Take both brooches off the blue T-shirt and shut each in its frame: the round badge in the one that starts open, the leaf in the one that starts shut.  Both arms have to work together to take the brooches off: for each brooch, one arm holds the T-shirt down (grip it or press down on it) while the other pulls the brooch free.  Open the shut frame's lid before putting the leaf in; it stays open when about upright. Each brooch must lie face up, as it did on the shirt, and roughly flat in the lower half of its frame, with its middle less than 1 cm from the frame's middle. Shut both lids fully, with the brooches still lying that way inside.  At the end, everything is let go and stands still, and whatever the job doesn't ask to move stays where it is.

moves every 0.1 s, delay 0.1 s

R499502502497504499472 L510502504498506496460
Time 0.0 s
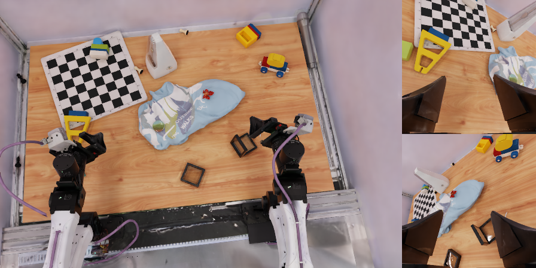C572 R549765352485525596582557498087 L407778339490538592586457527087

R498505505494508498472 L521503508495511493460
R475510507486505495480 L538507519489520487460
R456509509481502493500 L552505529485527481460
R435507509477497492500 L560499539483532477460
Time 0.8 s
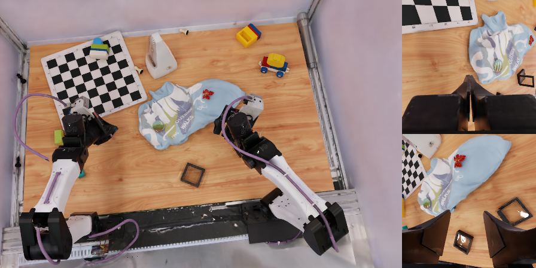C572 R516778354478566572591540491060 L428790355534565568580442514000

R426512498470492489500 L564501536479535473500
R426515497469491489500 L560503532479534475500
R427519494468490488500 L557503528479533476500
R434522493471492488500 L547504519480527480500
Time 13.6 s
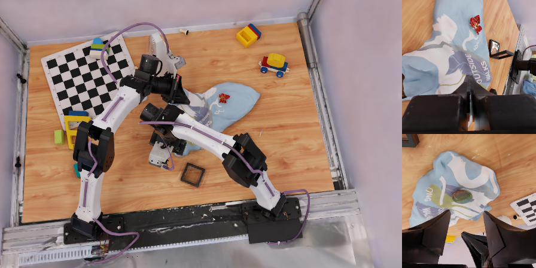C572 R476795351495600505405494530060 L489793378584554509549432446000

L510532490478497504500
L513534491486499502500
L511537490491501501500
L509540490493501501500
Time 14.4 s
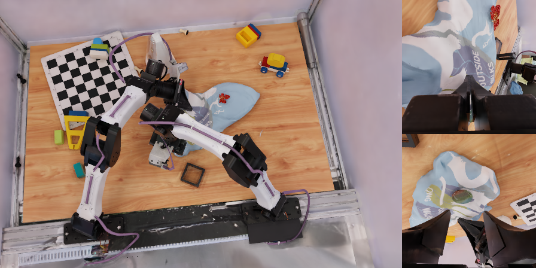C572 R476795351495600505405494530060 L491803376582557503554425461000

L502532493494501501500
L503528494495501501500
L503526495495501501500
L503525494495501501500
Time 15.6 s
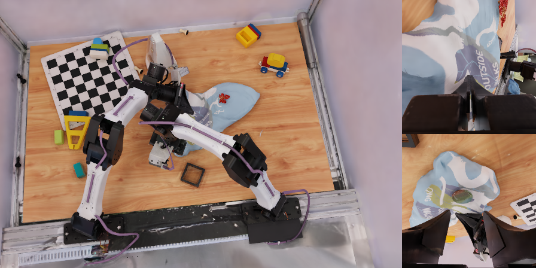C572 R476795351495600505405494530060 L492808375584554498549421464000

L497516498499499506500
L496516498499499506500
L496516498499499506500
L497516498499499506500
L497516498499499506500
L496516498499499506500
L496516498499499506500
L496516498499499506500
R499503502501500501500 L496516498499499506500
R497507504502499502500 L496516498499499506500
R498513504503498501500 L496516498499499506500
R501520503502497500500 L496516498499499506500
R506526500501497498500 L496516498499499506500
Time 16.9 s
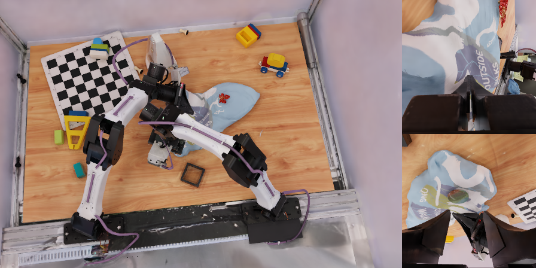C572 R474796352493599507405491530060 L492808375584554498549421464000

R508526499501497498500 L496516498499499506500
R509523498500497497500 L496516498499499506500
R510520498500497497500 L497516498499499506500
R508513499500497498500 L496516498499499506500
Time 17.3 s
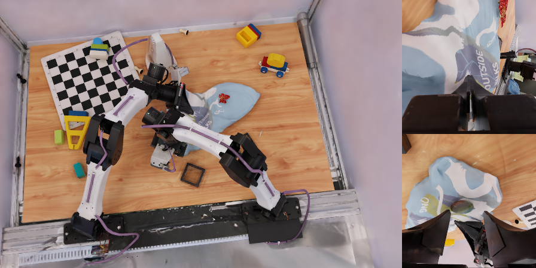C572 R476803351494600507405492529060 L492808375584554498549421464000

R507510499500497498500 L496516498499499506500
R506507499 L496516498499499506500
R506506499 L496516498499499506500
R507506498 L496516498499499506500
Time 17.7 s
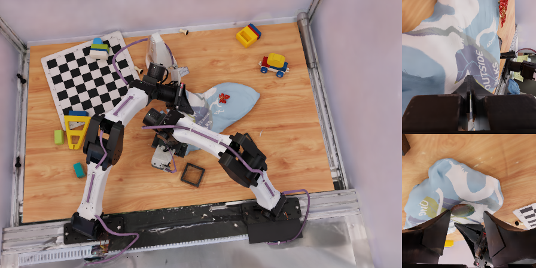C572 R476804351494600507404492528060 L492808375584554498549421464000

R507506498 L496516498499499506500
R506504499 L496516498499499506500
R505501499 L496516498499499506500
R504499500 L496516498499499506500
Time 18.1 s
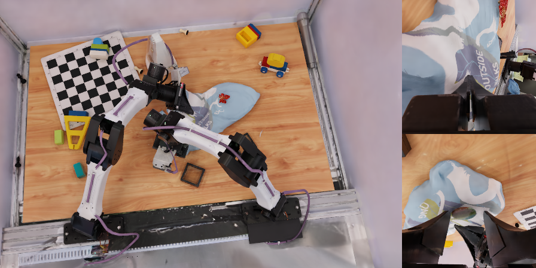C572 R477806351495600507404493527060 L492808375584554498549421464000

R504499500 L496515498499499506500
R504499500 L496515498499499506500
R503499500 L496515498499499506500
R503499500 L496515498499499506500
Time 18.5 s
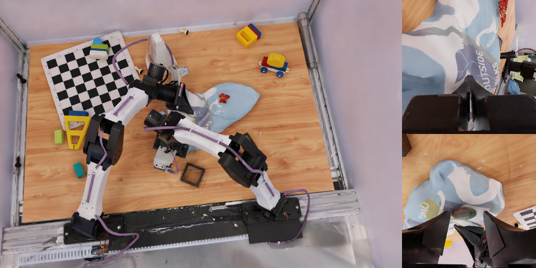C572 R477806351495600507404493526060 L492808375584554498549421464000

R502499500 L496515498499499506500
R502499499 L496515498499499506500
R502499499 L496515498499499506500
R501499498 L496515498499499506500
R500499498 L496515498499499506500
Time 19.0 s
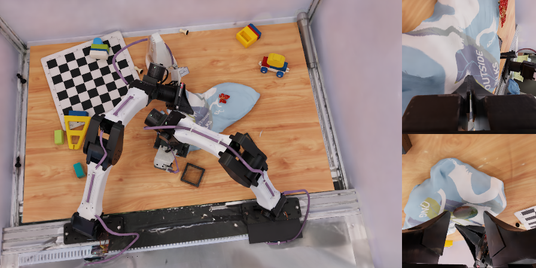C572 R478806351495600508404493526060 L492808375584554498549421464000

R500499498 L496515498499499506500
R499499498 L496515498499499506500
R499499498 L496515498499499506500
R499499499 L496515498499499506500
L496515498499499506500
L496515498499499506500
L496515498499499506500
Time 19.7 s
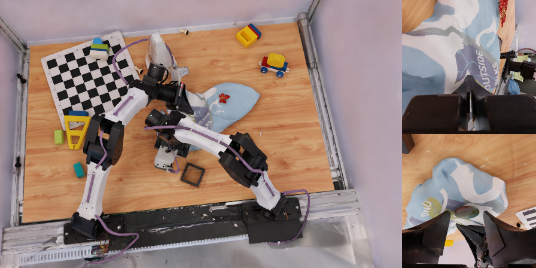C572 R478806351496600507404494526059 L492808375584554498549421464000

L496515498499499506500
R498499500500500500472 L496515498499499506500
R498499500500500500472 L496515498499499506500
R497499500500500501479 L496515498499499506500
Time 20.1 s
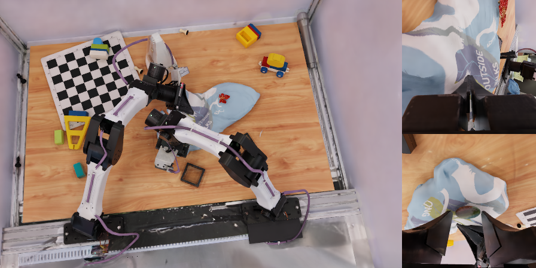C572 R478806351497600507404495526047 L492808375584554498549421464000

R498500500500500501489 L496515498499499506500
R498499501500501501489 L496515498499499506500
R498500501500501501489 L496515498499499506500
R498496500 L496515498499499506500
R498492500 L496515498499499506500
R499486500 L496515498499499506500
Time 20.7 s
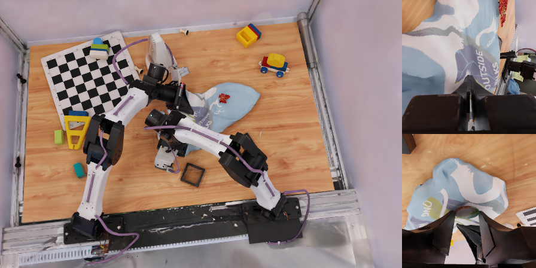C572 R478806351496600507404495527043 L492808375584553498549421464000

R500479500 L496515498499499506500
R501470499 L496515498499499506500
R501462499 L496515498499499506500
R501461500 L495515499499498506500
R501468499 L495515499499498506500
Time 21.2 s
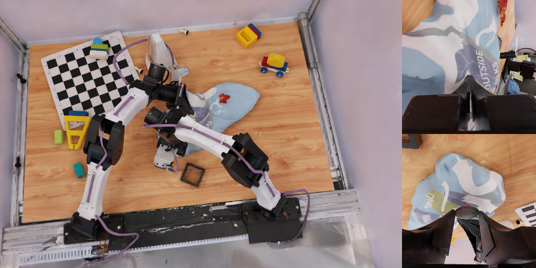C572 R479799350496600507404495527043 L493808374585553498549421464000

R501481499 L495515499499498506500
R501491500 L495515499499499506500
R500495501 L495515499499498506500
R498495502 L495515499499498506500
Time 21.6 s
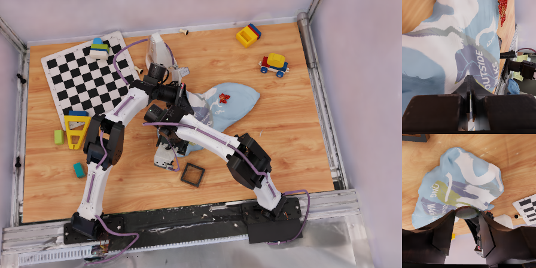C572 R480794350497600506404495527043 L493808374585553498549421464000

R496495502 L495515499499498506500
R496495503 L495515499499498506500
R496495503 L495515499499499506500
R497495503 L495515499499499506500
R498498501 L495515499499498506500
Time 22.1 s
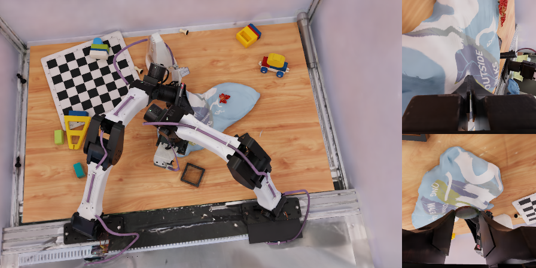C572 R479794350496600507404495527042 L493808374584553498549421464000

L495515499500498506500
L495515499500499506500
L495515499500499506500
L495515499500498506500
R509499500500507499490 L495515499500498506500
R519499500500515499490 L495515499500498506500
R544498499500529498490 L495515499500499506500
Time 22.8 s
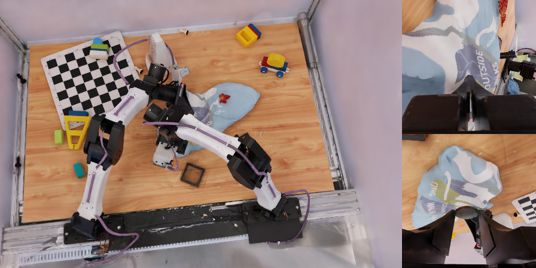C572 R479793350496600507405494529042 L493808374584553497549421464000

R568498497499541496490 L495515499500499506500
R582501496498552495490 L495515499500499506500
R582501496498558495490 L495515499500498506500
R569505494497561495490 L495515499500498506500
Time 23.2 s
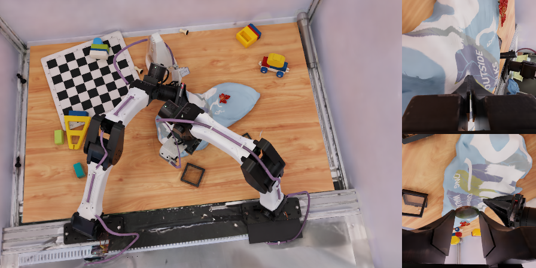C572 R496790350498600508422494562042 L493808374584553497549421464000

R557509491495563496490 L495515499500498506500
R546510491494563497490 L494515499501499506500
R542510490494563498490 L493515500502499506500
R540509490494563498490 L492515500503500506500
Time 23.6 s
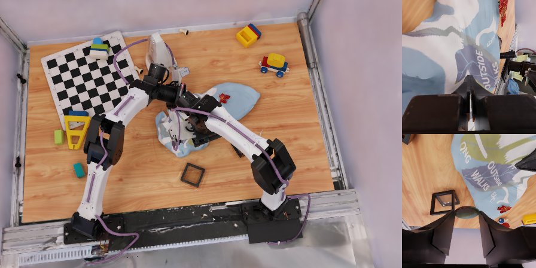C572 R512789351502600506469495595042 L493808374584553497549421464000

R538509489494562498490 L491515501504500506500
R535508488493562499490 L489515501505501506500
R533508488493562500490 L488515502507501506500
R529508488494563500490 L486515503508501506500
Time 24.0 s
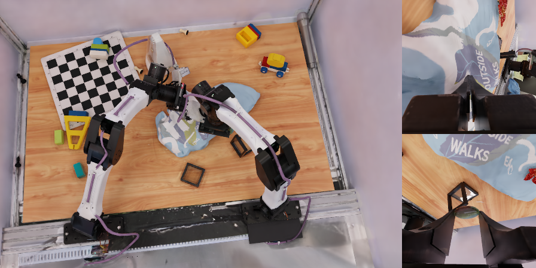C572 R523789351504600502528497596042 L493808374585553497549421463000

R525508488495563500490 L485516503508501506500
R520508488495563500490 L484516503508501507500
R517508489495563500490 L483516503508501507500
R515508490496563500490 L481516504509501508500
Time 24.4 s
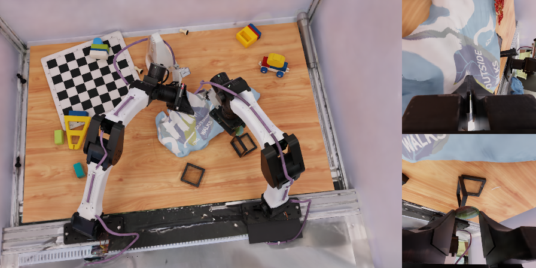C572 R530789351502600498578499563042 L493808374585552497546422458000

R514509491496563500490 L480516504509500508500
R514509492496563500490 L478516505509500509500
R514508494497563501490 L476516506508499509500
R514509496497562501490 L476517506507498509500
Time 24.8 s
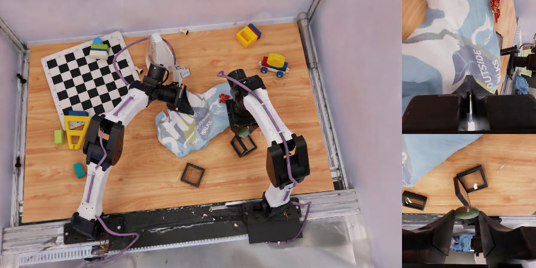C572 R536789350500600497600500508042 L493808374586551497544423453000

R514509498498560501490 L475517506507498510500
R511511500499554501490 L474517506506497510500
R509514501499549501490 L474517507505496510500
R505519502499543501490 L474517507504496510500
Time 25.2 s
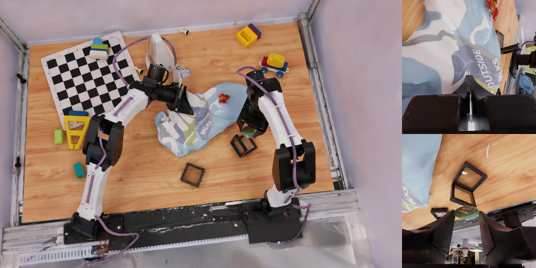C572 R541790349498600497588501453042 L493808374586551497542425449000

R502524502499540501490 L474517507503495510500
R501526501499535501490 L474517507502495510500
R501526499498531501490 L474517507502495510500
R502521497498521500490 L474517507502495510500
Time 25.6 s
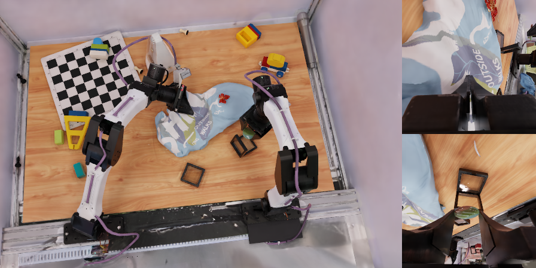C572 R541794349496600499566502425042 L493807374586550497542426448000

R503517495497514500490 L474517507502495510500
R502513495497507500490 L474517507502495510500
R502511496497504500490 L474517507502495510500
R502510496498503500490 L474517507502495510500
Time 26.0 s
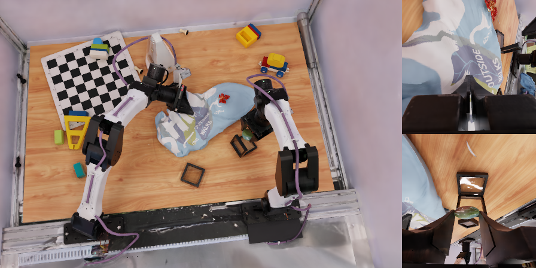C572 R541797349495600499555501417042 L493807374586550497542426447000

R503510495498502499490 L474517507502495510500
R503510495497502499490 L474517507502495510500
R503509494497501499490 L474517507502494510500
R503508495 L474517507502494510500
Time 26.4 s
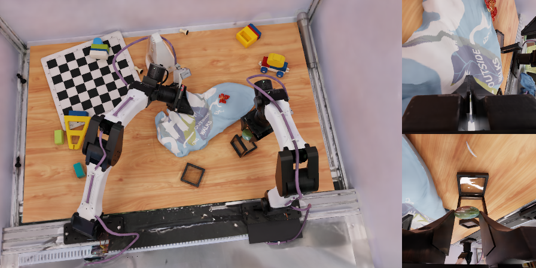C572 R541797349495600499554502416042 L493807374586550497541426447000

R502507497 L474517507501494510500
R502504499 L475517507501494510500
R501503500 L475517507501494510500
R501503500 L475517507501494510500
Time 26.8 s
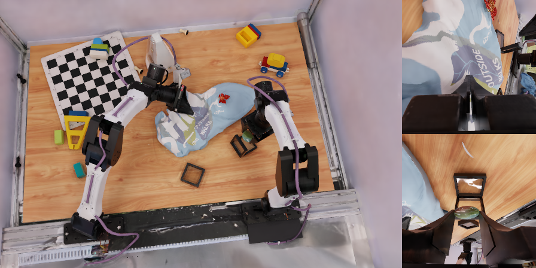C572 R542798348495600498554500416042 L492807374586550497541426447000

R501502500 L475517507501494510500
R501502499 L475517507501494510500
R501502499 L475517507501494510500
L475517507501494510500
R500500500 L500500500500500500500
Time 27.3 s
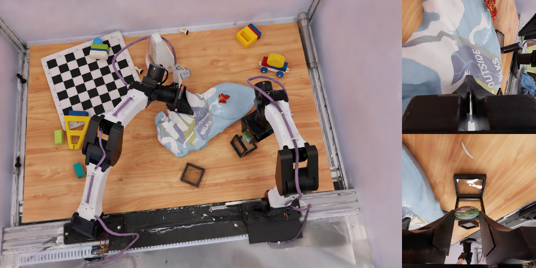C572 R542799348496600497554500416042 L492807374586550497541426447000

hold
hold
L497501502
L497501503
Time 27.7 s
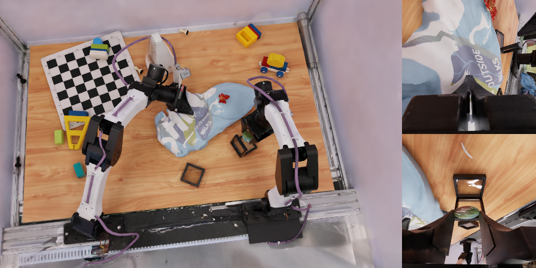C572 R542799348496600497554499416042 L492807374587550497541426447000

L497501502
L496503503502499502500
L493505504503499503500
L490506505504499504500
L486507506505499505500
L482507507506499506500
L478507509506498507500
L474507510506497508500
L470507512506496509500
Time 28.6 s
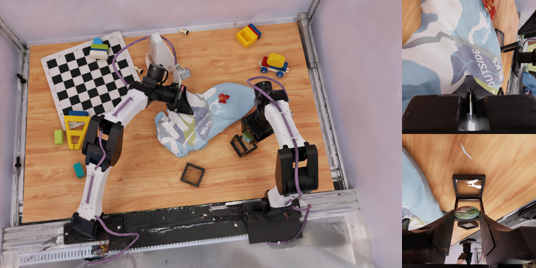C572 R542799348496600496554499416042 L492807374587550497540427445000

L466507513506496509500
L465507514506495510500
L465508513506495511500
L465508513506495511500
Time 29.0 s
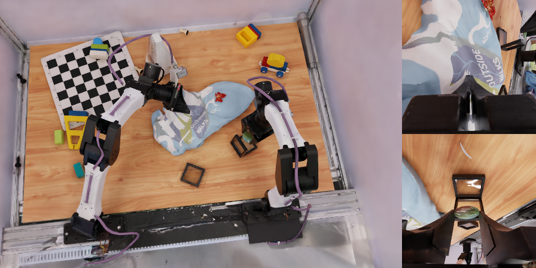C572 R542799347496600496554499416042 L489807376586551499541429443000

L466507512506495511500
L465507512506495512500
L467507511505495511500
L469507510504495511500
